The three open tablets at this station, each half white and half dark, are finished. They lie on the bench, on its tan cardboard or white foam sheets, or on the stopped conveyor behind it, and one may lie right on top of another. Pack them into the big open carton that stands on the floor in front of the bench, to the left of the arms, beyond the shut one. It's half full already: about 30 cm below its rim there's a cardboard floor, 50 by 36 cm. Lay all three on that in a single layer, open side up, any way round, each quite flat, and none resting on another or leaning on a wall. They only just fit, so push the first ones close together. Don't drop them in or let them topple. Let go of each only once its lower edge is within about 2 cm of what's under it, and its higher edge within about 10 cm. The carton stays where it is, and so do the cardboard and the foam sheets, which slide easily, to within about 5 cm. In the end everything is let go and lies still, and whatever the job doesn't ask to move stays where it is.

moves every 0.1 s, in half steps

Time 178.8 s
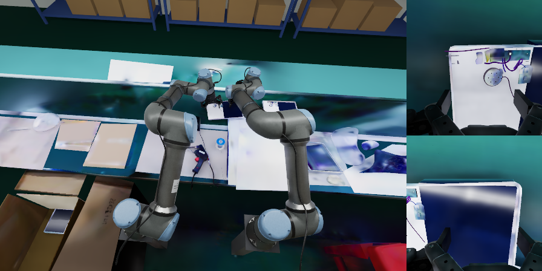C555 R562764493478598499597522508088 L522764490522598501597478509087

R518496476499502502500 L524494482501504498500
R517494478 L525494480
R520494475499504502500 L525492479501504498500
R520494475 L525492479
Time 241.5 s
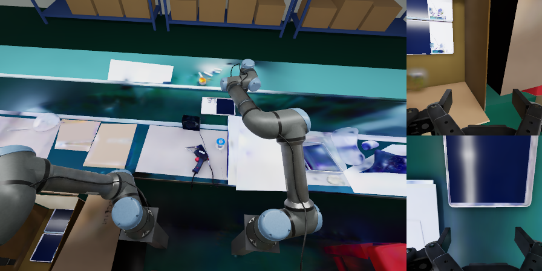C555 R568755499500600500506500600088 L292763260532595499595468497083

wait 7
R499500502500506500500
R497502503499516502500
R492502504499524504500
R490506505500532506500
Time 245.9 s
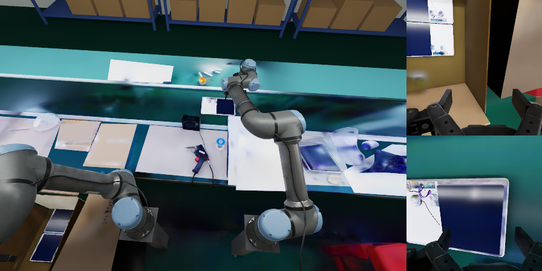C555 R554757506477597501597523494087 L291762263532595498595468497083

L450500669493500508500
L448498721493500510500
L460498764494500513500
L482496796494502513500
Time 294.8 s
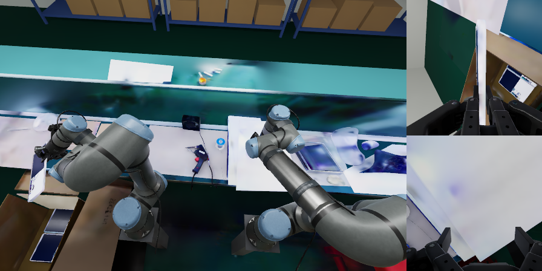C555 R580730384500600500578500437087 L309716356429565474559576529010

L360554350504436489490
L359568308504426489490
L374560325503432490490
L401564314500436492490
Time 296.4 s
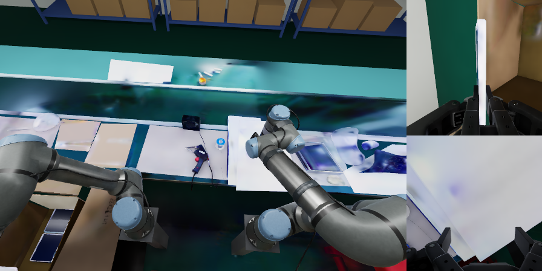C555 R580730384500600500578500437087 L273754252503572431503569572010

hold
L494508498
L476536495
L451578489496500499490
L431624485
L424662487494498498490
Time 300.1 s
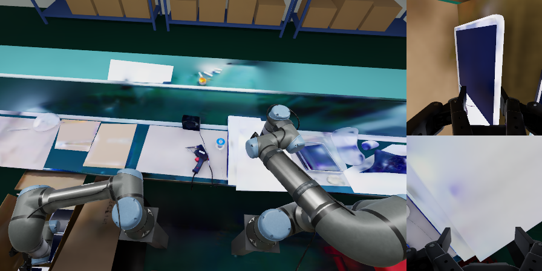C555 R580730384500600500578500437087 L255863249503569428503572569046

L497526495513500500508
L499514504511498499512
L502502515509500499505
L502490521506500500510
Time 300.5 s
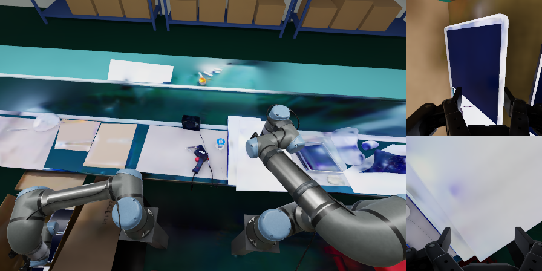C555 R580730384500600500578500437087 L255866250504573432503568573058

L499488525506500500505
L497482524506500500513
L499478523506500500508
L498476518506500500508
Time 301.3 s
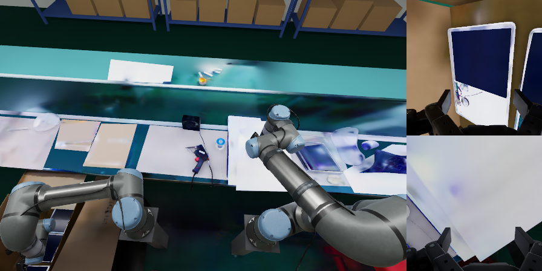C555 R580730384500600500578500437087 L255858255504577436503564577086

L498464499
L500464500
L500464500
L500474500
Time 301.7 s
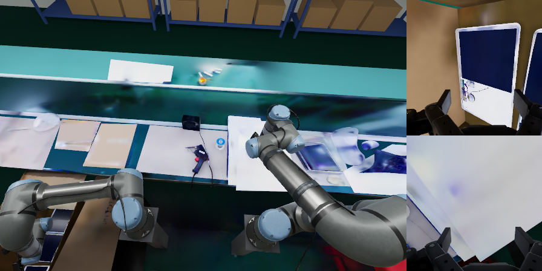C555 R580730384500600500578500437087 L255852255504577436503564577086

L498486499
hold
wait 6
L499490502
L494462506508500500500
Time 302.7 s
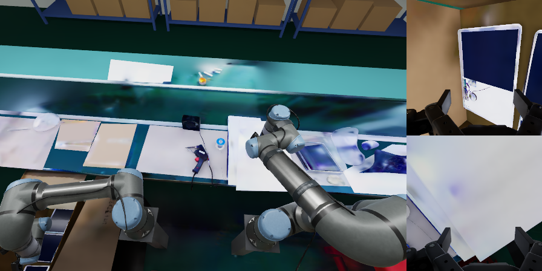C555 R580730384500600500578500437087 L255850255504577436503564577086

L490420514516500501500
L488378524525502501500
L498348533529502501500
L513326546533502502500
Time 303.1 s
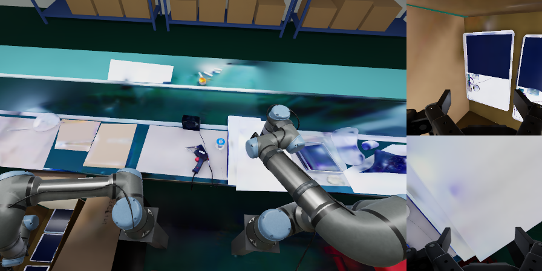C555 R580730384500600500578500437087 L254828260503586449503551586086

L531316556537500503500
L549316563537500503500
L565326568537500503500
L573344569532500504500
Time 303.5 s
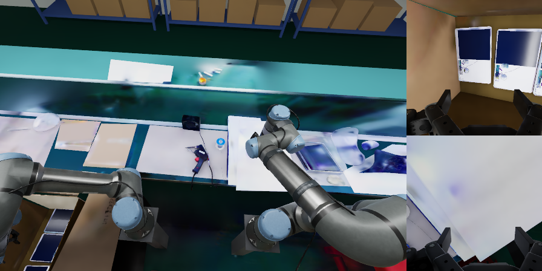C555 R580730384500600500578500437087 L263795272501595470503530595086

L570370564529500503500
L559404552522500503500
L540442533514500502500
L519476514506500502500
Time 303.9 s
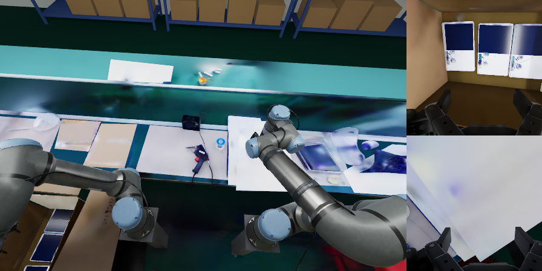C555 R580730384500600500578500437087 L272779280500598482502518598086

L503496503
hold
hold
hold
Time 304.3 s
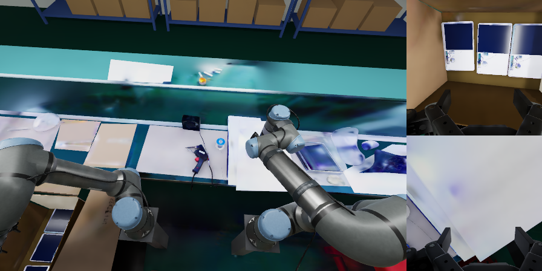C555 R580730384500600500578500437087 L273778281500598483502517598086

hold
hold
hold
hold
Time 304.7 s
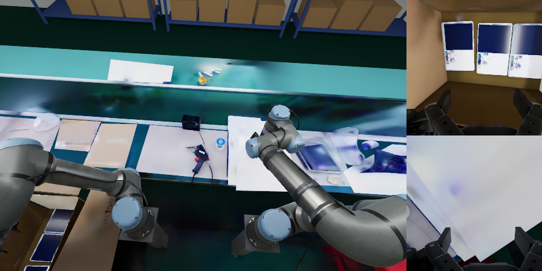C555 R580730384500600500578500437087 L273778281500598483502517598086

hold
hold
hold
hold
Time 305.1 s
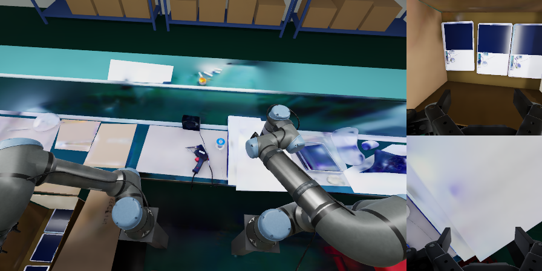C555 R580730384500600500578500437087 L273778281500598483502517598086

done
